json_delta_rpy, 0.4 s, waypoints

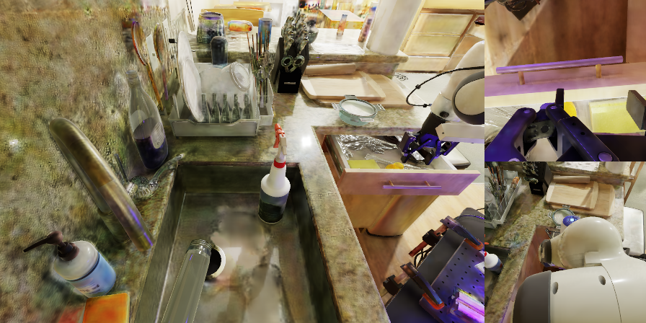R 364 -143 182, -1 0 -100, 67 74 0, 66. Camera 255 618 665, 58 -44 -68, -59 -81 3

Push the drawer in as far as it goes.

{"arm": {"position": {"x": -11.0, "y": 7.6, "z": -76.5}, "rotation": {"roll": 0.1, "pitch": 0.1, "yaw": 6.1}}}
